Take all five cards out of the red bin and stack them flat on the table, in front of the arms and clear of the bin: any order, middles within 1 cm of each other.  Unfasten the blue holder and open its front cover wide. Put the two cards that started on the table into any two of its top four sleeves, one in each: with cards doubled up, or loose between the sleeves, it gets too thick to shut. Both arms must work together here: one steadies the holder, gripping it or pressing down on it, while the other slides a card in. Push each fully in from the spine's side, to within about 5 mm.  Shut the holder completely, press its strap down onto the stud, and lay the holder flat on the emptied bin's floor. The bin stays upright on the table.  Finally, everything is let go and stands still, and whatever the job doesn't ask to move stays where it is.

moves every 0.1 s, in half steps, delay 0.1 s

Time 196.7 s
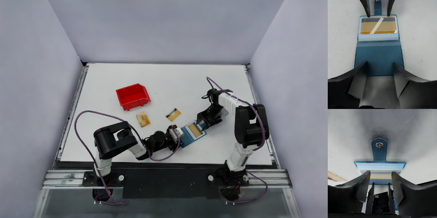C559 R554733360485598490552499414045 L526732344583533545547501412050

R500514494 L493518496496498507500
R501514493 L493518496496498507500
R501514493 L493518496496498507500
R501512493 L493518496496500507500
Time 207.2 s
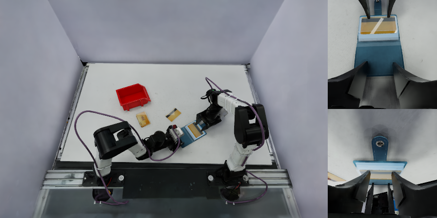C559 R553733360485598490553499415045 L526732344583533545547501412050

R495512493 L493518496496498507500
R495512493 L493518496496498507500
R497512492 L493518496496498507500
R496512489 L493518496496498507500
R496512489 L493518496496498507500
R498512490 L493518496496498507500
R489510485 L493518496496498507500
R480510480 L493518496496498507500
R474510475 L493518496496498507500
R469512471 L493518496495498506500
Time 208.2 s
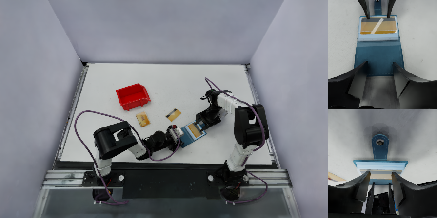C559 R552733359485598490552499415045 L526732344583533545547501412050

R478512476 L493518496496498507500
R486512483 L493518496496498507500
R495512488 L493518496496498507500
R496512489 L493518496496498507500
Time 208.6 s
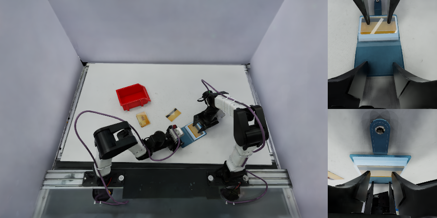C559 R549733358485598490552499415045 L526732344583533545547501412050

R496510489 L493518496495498506500
R496510489 L493518496496498507500
R498512487 L493518496496498507500
R496512489 L493518496496498507500
R496504489 L493518496496498507500
R498496487 L493518496496498507500
R498488487 L493518496496498507500
R495482490 L493518496495498506500
R497482492 L493518496496498507500
R497482492 L493518496496498507500
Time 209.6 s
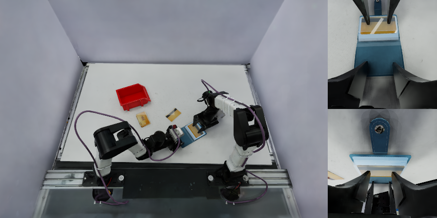C559 R549733357485598490552499415045 L526732344583533545547501412050

R504484498497502503500 L493518496496498507500
R512484502496502507500 L493518496496498507500
R518484507495502509500 L493518496496498507500
R519484511494500510500 L493518496496498507500
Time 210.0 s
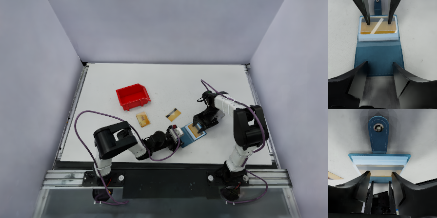C559 R549733357485598489552498414045 L526732344583533545547501412050

R520486517494498513500 L493518496496498507500
R517488517494496513500 L493518496495498506500
R515490513495496512500 L493518496495498506500
R514490512497496510500 L493518496496498507500
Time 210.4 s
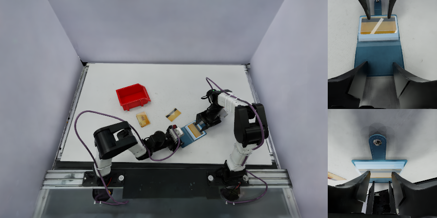C559 R553733359482597487551498414045 L526732344583533545547501412050

R508498509499498507500 L493518496496498507500
R505504507499498507500 L493518496496498507500
R505510504 L493518496495498506500
R506514500 L493518496495498506500
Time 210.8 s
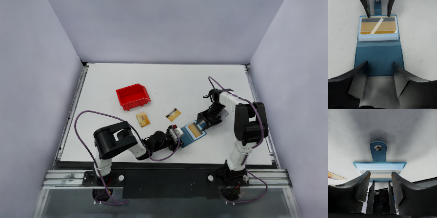C559 R554733360479597485551498414045 L526732344583533545547501412050

R504514498 L493518496496498507500
R504512498 L493518496496500507500
R505512497 L493518496496498507500
R505512497 L493518496495498506500
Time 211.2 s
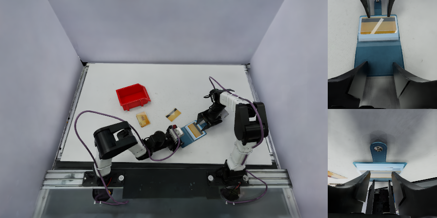C559 R554734360477596485551499414045 L526732344583533545547501412050

R504512495 L493518496496498507500
R504512495 L493518496496498507500
R505512497 L493518496496498507500
R505512497 L493518496495498506500
R505512497 L493518496495498506500
R505512497 L493518496496498507500
R508512497 L493518496496498507500
R511512499 L493518496496498507500
R514512502 L493518496496498507500
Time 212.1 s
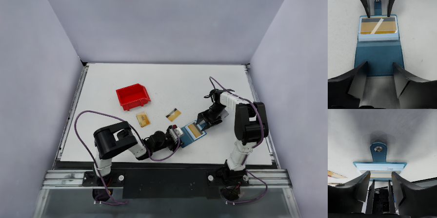C559 R554734360476596485551499414045 L526732344583533545547501412050

R519512503 L493518496495498506500
R519512503 L493518496495498506500
R517512504 L493518496496498507500
R517512504501498493500 L493518496496498507500
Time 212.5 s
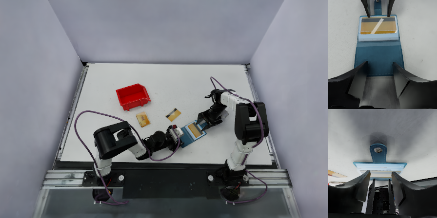C559 R554734360474595485551500414045 L526732344583533545547501412050

R517512504501498493500 L493518496496498507500
R517512504501498493500 L493518496495498506500
R517512504501498493500 L493518496496498507500
R517512504501498493500 L493518496496500507500
R517512504501498493500 L493518496496498507500
R516498503501498493500 L493518496496498507500
R516486503501498493500 L493518496495498506500
R515486505501498493500 L493518496496498507500
R516486506502498494500 L493518496496498507500
R513486506502498494500 L493518496496498507500
R510486506 L493518496496498507500
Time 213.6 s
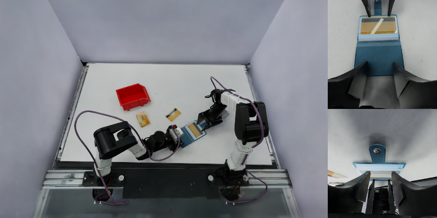C559 R554734360475596485551499414045 L526732344583533545547501412050

R510492506 L493518496496498507500
R510496506 L493518496496498507500
R508500506 L493518496495498506500
R506504505 L493518496496498507500
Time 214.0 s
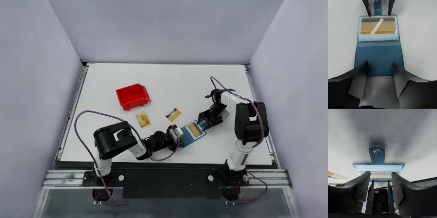C559 R555734360477596485551499414045 L526732344583533545547501412050

R506508505 L493518496496500507500
R506512505 L493518496496498507500
R505510504 L493518496495498506500
R505510504 L493518496496498507500
R505510504 L493518496496498507500
R505510504 L493518496496498507500
R505510504 L493518496495498506500
R503510503 L493518496495498506500
R504508501 L493518496496498507500
R503508500 L493518496496498507500
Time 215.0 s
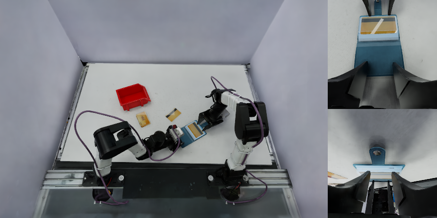C559 R555734360476596485551499414045 L526732344583533545547501412050

R503508500 L493518496496498507500
R503508500 L493518496496498507500
R497508495 L493518496495498506500
R489508491 L493518496496498507500
R483508489 L493518496496498507500
R479508485 L493518496496498507500
R474508481 L493518496496498507500
R467508477 L493518496495500506500
R470508480 L493518496496498507500
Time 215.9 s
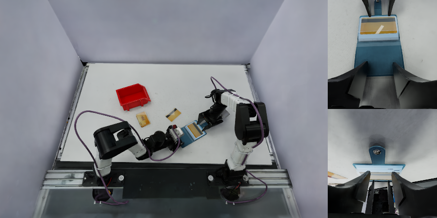C559 R555734360477596486551500414045 L526732344583533545547501412050

R477508483 L493518496496498507500
R486508488 L493518496495498506500
R488508490 L493518496495500506500
R488508490 L493518496496498507500
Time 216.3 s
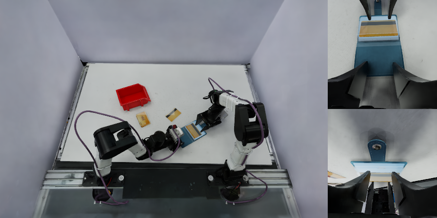C559 R553734359477596485551499414045 L526732344583533545547501412050

R489508488 L493518496496498507500
R489508488 L493518496496498507500
R488508490 L493518496495498506500
R482508484 L493518496496500507500
R474508481 L493518496496498507500
R467508477 L493518496496498507500
R464508475 L493518496495498506500
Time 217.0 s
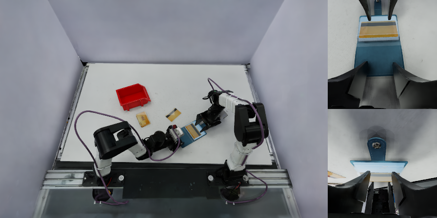C559 R552734358477596485551499414045 L526732344583533545547501412050

R465508476 L493518496495498506500
R467508474 L493518496496498507500
R468508476 L493518496496498507500
R471508475 L493518496495498506500
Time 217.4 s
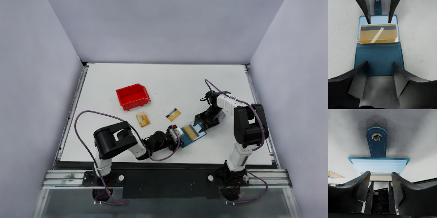C559 R550734357479597487551500414045 L526732344583533545547501412050

R471510475493500505500 L493518496495500506500
R471510475493500505500 L493518496496498507500
R471510475493500505500 L493518496496498507500
R473510477493500505500 L493518496495498506500
R471510475493500505500 L493518496495498506500
R471510475493500505500 L493518496496498507500
R482506482493500505500 L493518496496498507500
R492502488493500505500 L493518496496498507500
R492488488493500505500 L493518496496498505500
R492474488493500505500 L493518496495498506500
R489474491495500506500 L493518496496498507500
R489476491495500506500 L493518496496498507500
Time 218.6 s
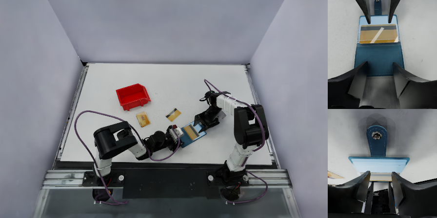C559 R550734357480597487551499414045 L526732344583533545547501412050

R497476500498500506500 L493518496495498506500
R505478510498500506500 L493518496495498506500
R511478515498500506500 L493518496496498507500
R517478517498500506500 L493518496496498507500
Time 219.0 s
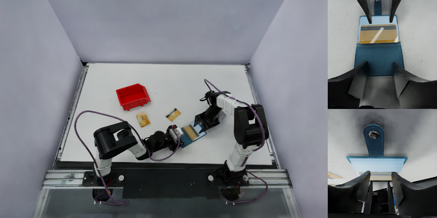C559 R551733357481597486552498414045 L526732344583533545547501412050

R520480517498498506500 L493518496496498507500
R518478516499498504500 L493518496495498506500
R515482516500498506500 L493518496495498506500
R514488512500498506500 L493518496496498507500
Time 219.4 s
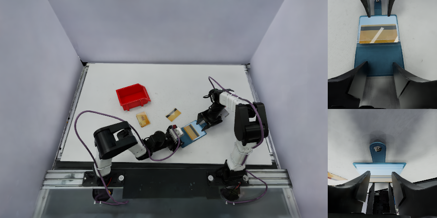C559 R555734360480597486551498414045 L526732344583533545547501412050

R506496508500498506500 L493518496496498507500
R499504504499498504500 L493518496495498506500
R493506502500498506500 L493518496495498506500
R493506499500498506500 L493518496496498507500
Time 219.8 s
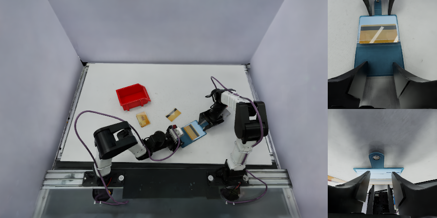C559 R557735361480597485551497414045 L526732344583533545547501412050

R493502496500498506500 L493518496496498507500
R494498492 L493518496496498507500
R492496491 L493518496495498506500
R492494491 L493518496495498506500
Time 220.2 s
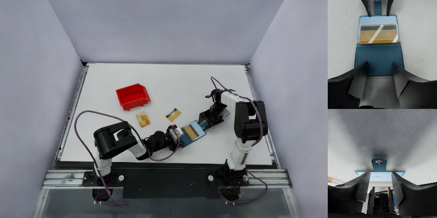C559 R557736362480597486551499414045 L526732344583533545547501412050

R492494491 L493518496496498507500
R492494491 L493518496496498507500
R492494491 L493518496496498507500
R495496490 L493518496496498507500
R495496490 L493518496495498506500
R497496492 L493518496495498506500
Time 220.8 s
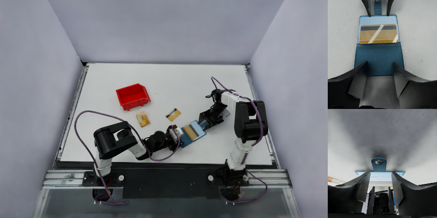C559 R557736362479597486551499414045 L526732344583533545547501412050

R497496492 L493518496496498507500
R497496492 L493518496496498507500
R498488493 L493518496496498507500
R498480493 L493518496496498507500
R500472494 L493518496496498507500
R501464496 L493518496496498507500
R501464496 L493518496495498506500
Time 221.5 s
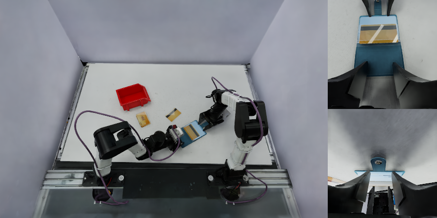C559 R557736362478597486551499414045 L526732344583533545547501412050

R499466502 L493518496495498506500
R495470506 L493518496496498507500
R490474512507500501500 L493518496496498507500
R484476515507500501500 L493518496496498507500
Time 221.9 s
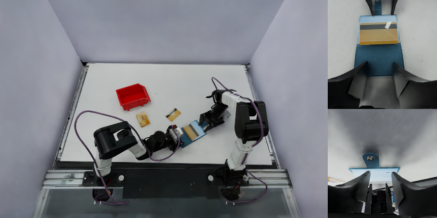C559 R557735359478596482551495414045 L526732344583533545547501412050

R480478517510500501500 L493518496495498506500
R483484517510500501500 L493518496495498506500
R484488518510502501500 L493518496496498507500
R489494519510504501500 L493518496496498507500
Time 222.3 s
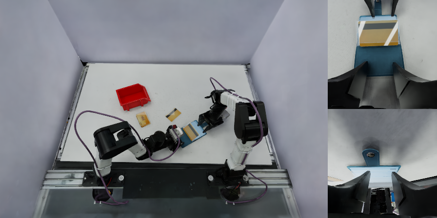C559 R556735358478596481553495415045 L526732344583533545547501412050

R492498519510504501500 L493518496495498506500
R494504519510504501500 L493518496495498506500
R497508516508504499500 L493518496496498507500
R499506517510504498500 L493518496496498507500
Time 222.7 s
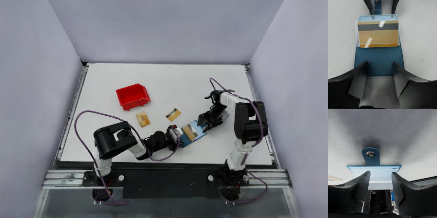C559 R555735358477595481553496415045 L526732344583533545547501412050

R500506518510504498500 L493518496495498506500
R500504521510504495500 L493518496496498507500
R500504521510504495500 L493518496496498507500
R502504520510504495500 L493518496496498507500
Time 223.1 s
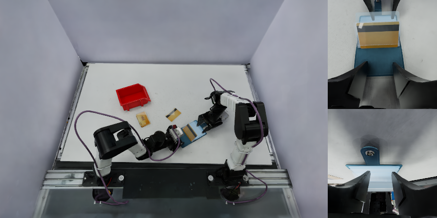C559 R554735357475595482553497415045 L526732344583533545547501412050

R502504520508504494500 L493518496496498507500
R502504520507502495500 L493518496495498506500
R503504518507502495500 L493518496496498507500
R501504517507502495500 L493518496496498507500
R501504517507502495500 L493518496495498506500
R503492521507502495500 L493518496496498507500
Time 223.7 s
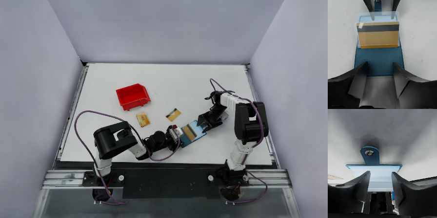C559 R554735357475595482552497415045 L526732344583533545547501412050

R505482522507502495500 L493518496496498507500
R503470524509500489500 L493518496495498506500
R505460525513500485500 L493518496495498506500
R502448523517500483500 L493518496496498507500
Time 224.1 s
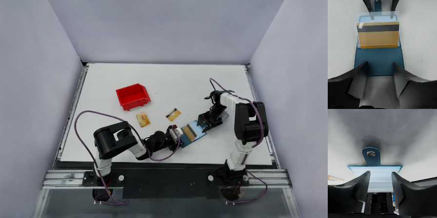C559 R555735359478596483552497414045 L526732344583533545547501412050

R503440515516500482500 L493518496496498507500
R505434512517502480500 L493518496496498507500
R504434511515502479500 L493518496495498506500
R505450510511502483500 L493518496495498506500
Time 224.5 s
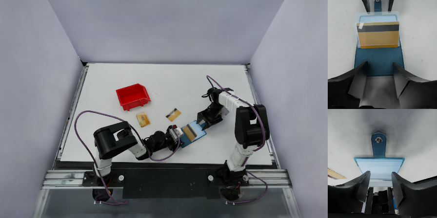C559 R554730360487599490552498415045 L526732344583533545547501412050

R506462508506502490500 L493518496496498507500
R499472502505504494500 L493518496496498507500
R490474497504502495500 L493518496495498506500
R480474493505502497500 L493518496496498507500
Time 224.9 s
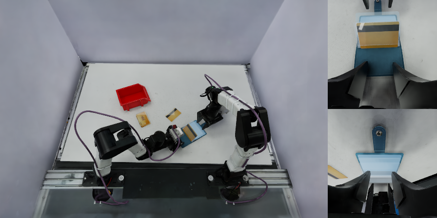C559 R554727360492599492552497414045 L526732344583533545547501412050

R475474489 L493518496496498507500
R478476486505502497500 L493518496496498507500
R479480485 L493518496495498506500
R485492484 L493518496495498506500
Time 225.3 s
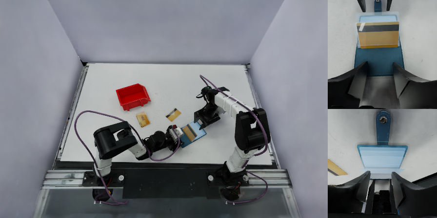C559 R550726359493600495552499415045 L526732344583533545547501412050

R488500487503502497500 L493518496496498507500
R495510493 L493500496496498507500
R499514502505502497500 L493482496496498507500
R501516508507502495500 L493466496495498506500
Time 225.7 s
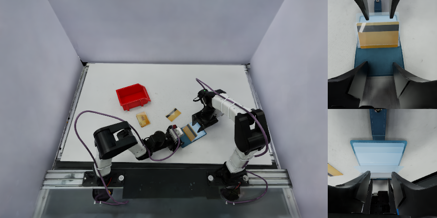C559 R548728356495600493552497415045 L526732344583533545547501412050

R501520508507502495500 L497450497
R501512508505502497500 L502452501
R501506508 L512452505502500494500
R486496498 L476442482505498488500
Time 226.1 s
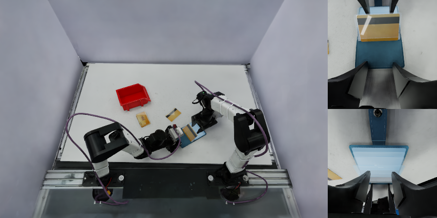C559 R548730356497600496551498414045 L522732342580542543547502412050

R471490488 L437430460506496487500
R457486476 L397422436506494484500
R452482473 L391414428507494482500
R454484471505502491500 L451408459512494473500
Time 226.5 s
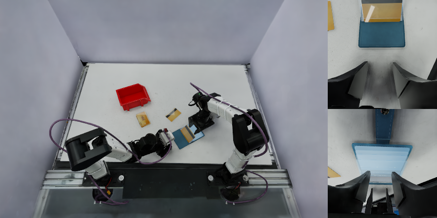C559 R542731354497600496553498415045 L506732335576548544548503412050

R457484471513504482500 L500414487512496471500
R457486471519504472500 L530432507508496472500
R461490472521506466500 L533444510505496475500
R482490484516510472500 L538432511507496470500
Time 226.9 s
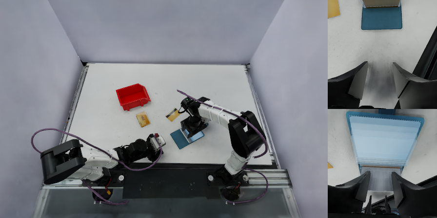C559 R533730348505600501555498417045 L498730330575549544548505413050

R499488502511512481500 L544422514509496465500
R513486516508512488500 L545420512509498465500
R513486519506510492500 L544424514510498467500
R510486516504506495500 L541432514509500471500
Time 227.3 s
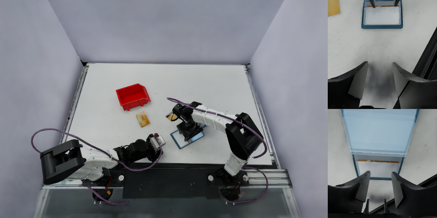C559 R531731345513599506554498416045 L499729330575548545550504413050

R507486514 L534444513509500477500
R505488512 L525456511507500482500
R505494507 L518470507505500488500
R504498501 L509486502502500494500
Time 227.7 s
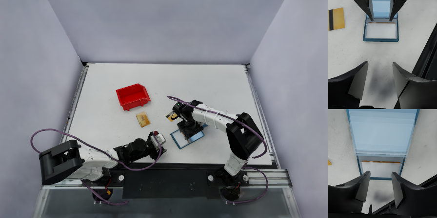C559 R531729347515599508552499414045 L502722331579539547551502414050

L504494501
hold
L497504500
L497504500
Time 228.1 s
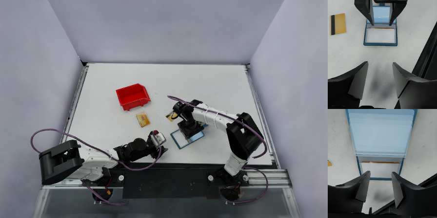C559 R532729347516599507551498414045 L504721331580536547551501414050

L497504500
L497504500
L497504500
L498504499
L498504499
L497504500
L498504499
L498504499
L498504499
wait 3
R502506504506500490500
R506510505513500479500
R509514508517500470500
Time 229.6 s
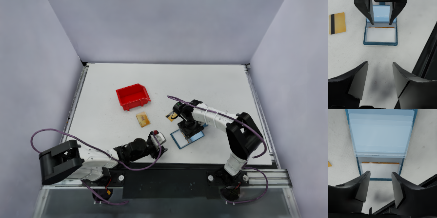C559 R532729348517598508551498414045 L503721331580537547551501414050

R512514505521500466500
R516510506524502463500
R523510507524502460500
R522504505519504469500
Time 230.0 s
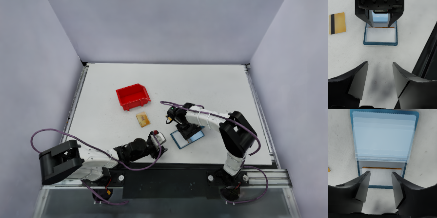C559 R532732348530594516552498415045 L503721331580537547551501414050

R520498504514504478500
R528492508509504487500
R535492511505502491500
R540494515504502493500
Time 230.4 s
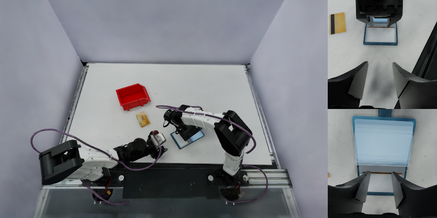C559 R534733349538590521551498414045 L503721331580537547551501414050

R544494516504500493500
R547496516502498494500
R545496512502496494500
R537494506504496495500
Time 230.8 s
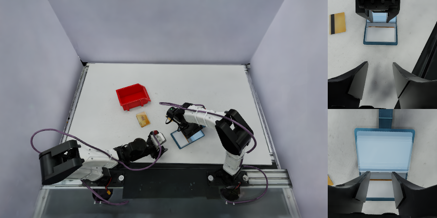C559 R538734353540590520550497413045 L503721331580537547551501414050

R527490502505494497500
R529466503494494516500
R536446507481496534500
R545438512475498547500
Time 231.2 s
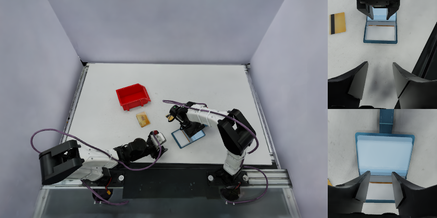C559 R541733354537591518550497413045 L503721331580537547551501414050

R540444508473494550500
R521460497475486545500
R506470492478484539500
R493476486485484527500
